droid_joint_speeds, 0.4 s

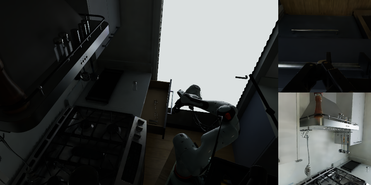R joints 50 -72 -113 -106 -51 131 -66, 285 -561 -79, 40 15 -90, -34 94 0, 52. Camera -52 642 1205, 38 -65 -66, -86 -51 0

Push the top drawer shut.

[0.10, 0.02, -0.06, 0.00, -0.03, 0.09, 0.12, 0.40]
